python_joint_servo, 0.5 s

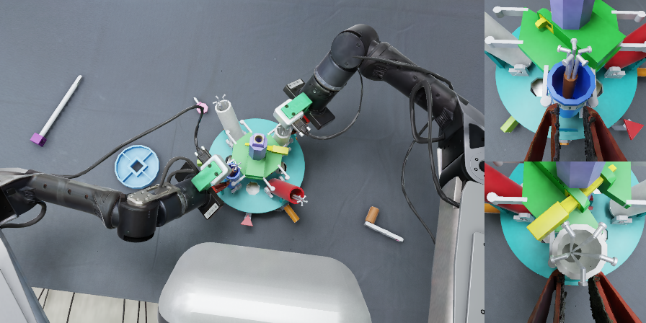R joints 35 167 -115 24 -82 -85, 484 -49 161, -35 36 -86, 72 70 0, 16. L joints -16 134 -34 64 69 -59, 353 87 147, 49 -51 -71, -72 -69 -1, 16. Camera 159 23 1027, 26 3 -96, 10 -99 0
right.servo_j([0.612, 2.919, -2.007, 0.423, -1.436, -1.476])
right.gripper.move(0.016)
left.servo_j([-0.285, 2.338, -0.587, 1.121, 1.199, -1.032])
left.gripper.move(0.016)

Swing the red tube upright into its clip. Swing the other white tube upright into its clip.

right.servo_j([0.619, 2.912, -2.009, 0.427, -1.438, -1.482])
left.servo_j([-0.291, 2.326, -0.579, 1.113, 1.195, -1.031])
